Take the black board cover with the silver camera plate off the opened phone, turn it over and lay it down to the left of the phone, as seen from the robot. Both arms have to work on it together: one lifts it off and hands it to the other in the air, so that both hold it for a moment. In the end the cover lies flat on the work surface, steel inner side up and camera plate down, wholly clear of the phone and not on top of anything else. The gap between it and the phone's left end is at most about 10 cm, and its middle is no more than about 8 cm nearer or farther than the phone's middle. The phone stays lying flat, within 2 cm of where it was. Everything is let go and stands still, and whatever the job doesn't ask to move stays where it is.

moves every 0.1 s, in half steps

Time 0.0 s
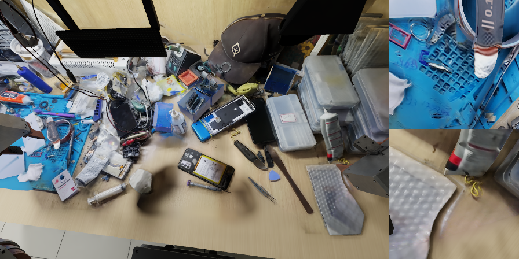C564 R585622287505595530582479553072e614599213 L361627307501597524583485555072e383606236

R487498500500498500460
R474502491496496499460 L506498502
R442500490492492499481 L506498502
R416498491490490499500
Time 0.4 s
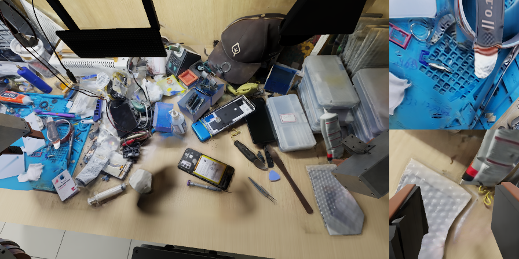C564 R576621287504596529580480556034e609599218 L361627307501597524583486555072e383606236

R396496495492488499500e448492556
R379496495491486501500e439490559
R378498497490484499500
R377500501490484499500
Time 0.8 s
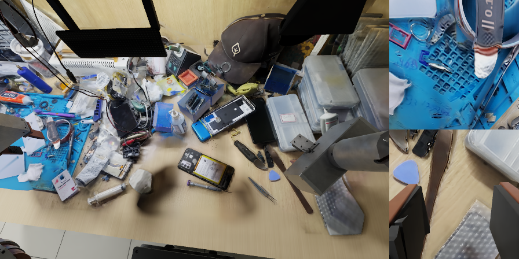C564 R554620288502597524575483564033e596598229 L361627307501597524583486555072e383606236

R374504502490486499500
R377506501490486499500e416482545
R377510501489486500500e418478541
R377514505490484499500
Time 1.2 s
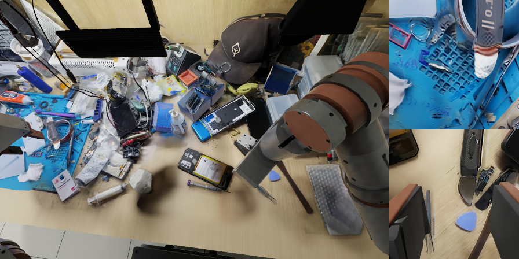C564 R527621289500598518569487572033e576594239 L361627307501597524583486555072e383606236

R379518506488484498500
R380520504488484498500
R384526504488484498500
R388532505488484498500
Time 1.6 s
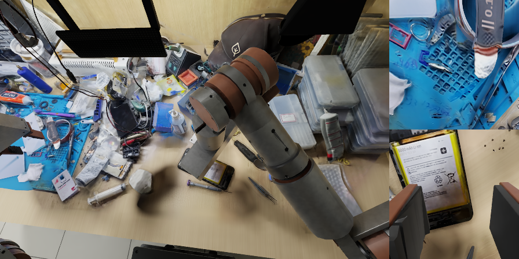C564 R497626293499600510559493580033e553588244 L361627307501597524583486555072e383606236

R401536503488484498500
R419540501488484498500
R445540500490486499500
R459536496490488499500
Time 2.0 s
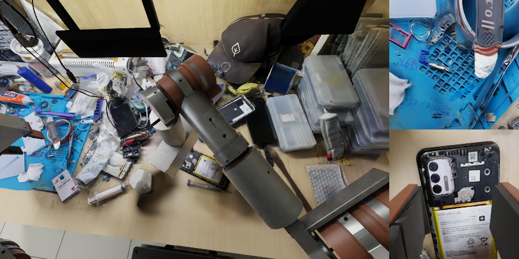C564 R481632294498600504551497586033e540582245 L361627307501597524583486555072e383606236

R477528494492492497500
R489520494494496498500
R498512495
R503508492e507498505
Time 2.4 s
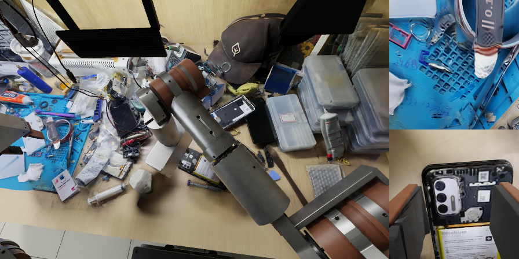C564 R477636295499600502548499588033e536580245 L361627307501597524583486555072e383606236

R505506491e509500503
R505506491
R505508493
R505506493
R502502494
R501502496
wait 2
R504506495
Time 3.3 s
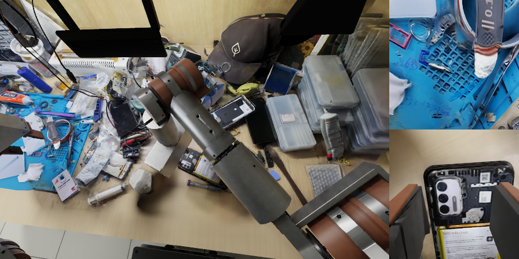C564 R478636295499600501548499588033e537580246 L361627307501597524583486555072e383606236

R510510491500498500500
R513520488500492500500
R514530484500488500500
R510532489500492500500
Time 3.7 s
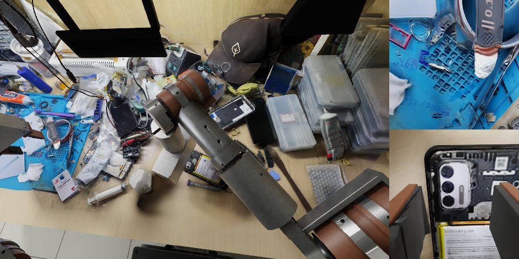C564 R480641292499600501542499591033e540583244 L361627307501597524583486555072e383606236

R506528494
R503518497
R501512498
R501506498e509496505
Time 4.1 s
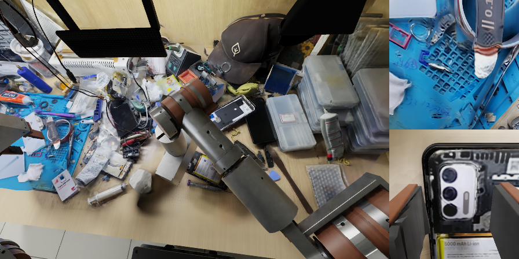C564 R481644291499600501542499591033e541585243 L361627307501597524583486555072e383606236

Re508496507
hold
hold
hold
R499500502
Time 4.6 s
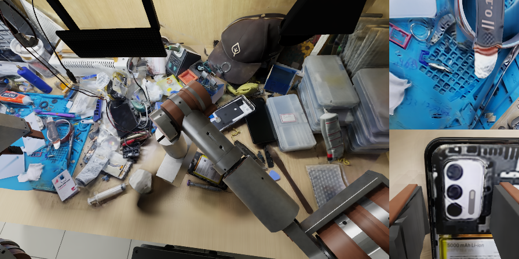C564 R481645291500600501541499591033e542584244 L361627307501597524583486555072e383606236

R499502504
R497504503
R497504501
R500500500
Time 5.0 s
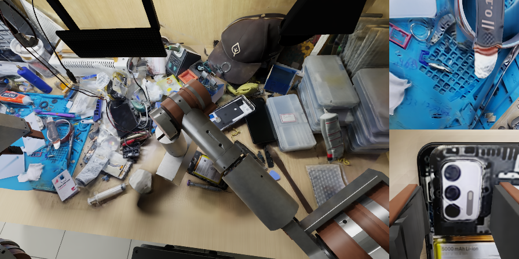C564 R481645292500600501541499591033e542584244 L361627307501597524583486555072e383606236

R500500500
hold
hold
R500500500500500500467
R500502500500500500467
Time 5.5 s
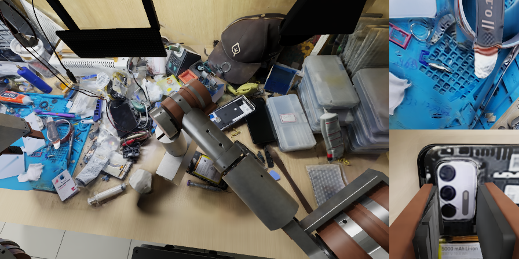C564 R481645292499600501542499591018e541584244 L361627307501597524583486555072e383606236

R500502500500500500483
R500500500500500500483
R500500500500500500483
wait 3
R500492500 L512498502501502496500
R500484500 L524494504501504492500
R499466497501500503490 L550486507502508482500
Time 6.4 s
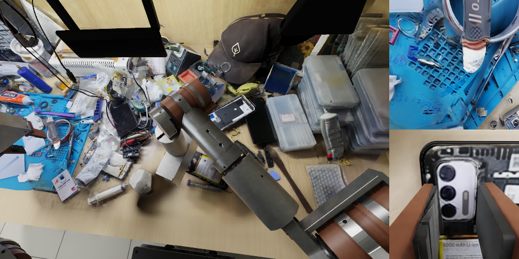C564 R481643291499600501541499591018e542584244 L365626307507597524583481552072e384606236

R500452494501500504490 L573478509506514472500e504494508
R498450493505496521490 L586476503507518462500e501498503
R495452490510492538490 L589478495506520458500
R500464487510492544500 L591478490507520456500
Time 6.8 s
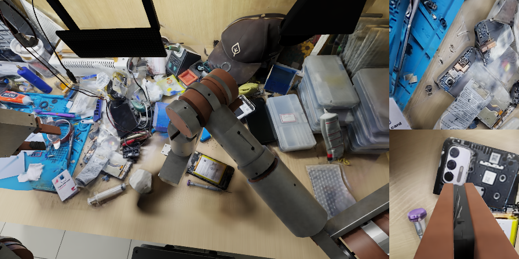C564 R479633290484599505538502592000e550588243 L382622308534591526581458541072e387604237

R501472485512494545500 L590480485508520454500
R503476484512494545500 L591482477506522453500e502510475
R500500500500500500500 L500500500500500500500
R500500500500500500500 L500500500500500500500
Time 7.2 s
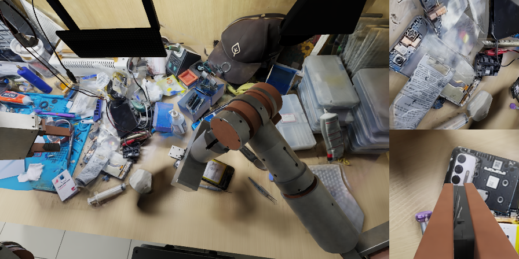C564 R481631288464593508535505593000e560596237 L394620305555580524574441532072e388605234

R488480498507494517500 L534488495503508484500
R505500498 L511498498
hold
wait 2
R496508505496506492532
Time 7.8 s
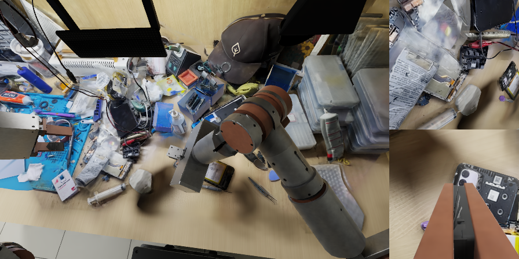C564 R479628288458590510534505594008e561597236 L398618305560576523571435529072e389604234

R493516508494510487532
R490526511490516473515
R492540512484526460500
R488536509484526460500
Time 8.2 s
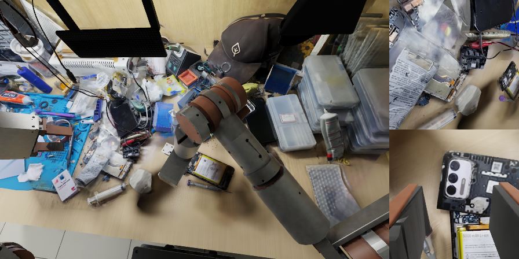C564 R478634290477597507547505588032e551592240 L398618305560576523571435529072e389604234

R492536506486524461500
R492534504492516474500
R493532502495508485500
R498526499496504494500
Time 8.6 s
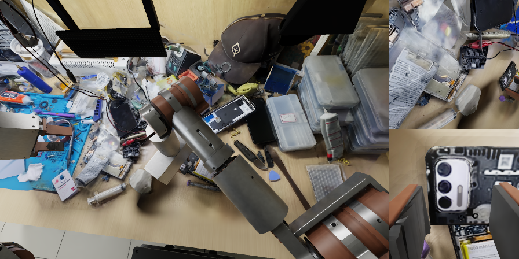C564 R477642291499600500558500581032e537583243 L398618305560576523571435529072e389604234

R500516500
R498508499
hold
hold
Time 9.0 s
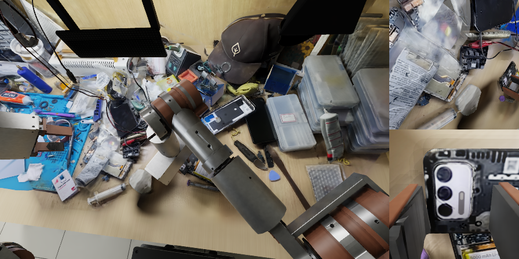C564 R477644291499600500559500581032e536583243 L398618305560576523571435529072e389604234

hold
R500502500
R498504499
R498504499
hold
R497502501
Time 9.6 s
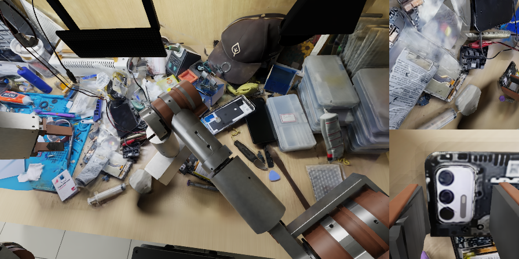C564 R476645291499600500559500581032e536583243 L398618305560576523571435529072e389604234

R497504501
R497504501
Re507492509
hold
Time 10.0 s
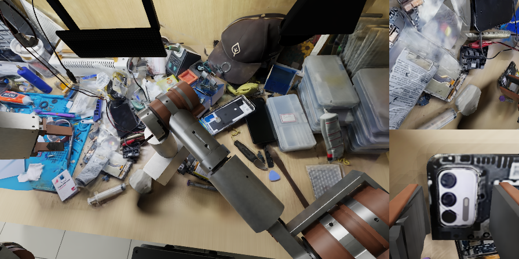C564 R475645291499600500558501581032e536582243 L398618305560576523571435529072e389604234

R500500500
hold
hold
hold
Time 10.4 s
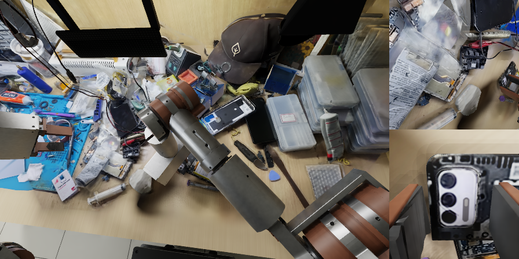C564 R475645291499600500559501581032e536582244 L398618305560576523571435529072e389604234

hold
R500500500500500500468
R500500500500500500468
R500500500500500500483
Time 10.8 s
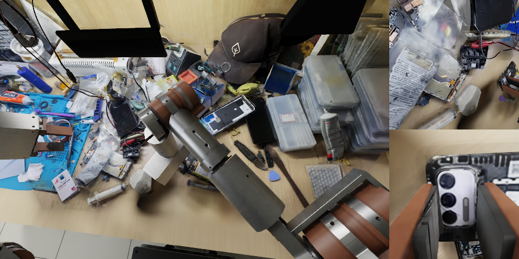C564 R475645291499600500559501581019e536582244 L398618305560576523571435529072e389604234

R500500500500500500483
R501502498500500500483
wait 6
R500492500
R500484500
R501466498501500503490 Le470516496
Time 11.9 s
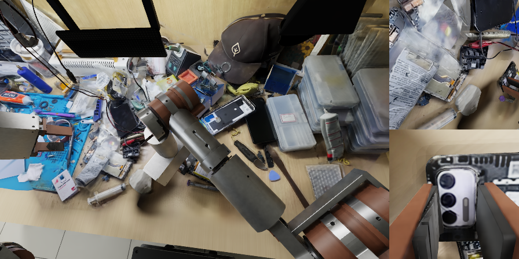C564 R475644290499600500559501581018e538583244 L398617305561576524570435529072e389605234

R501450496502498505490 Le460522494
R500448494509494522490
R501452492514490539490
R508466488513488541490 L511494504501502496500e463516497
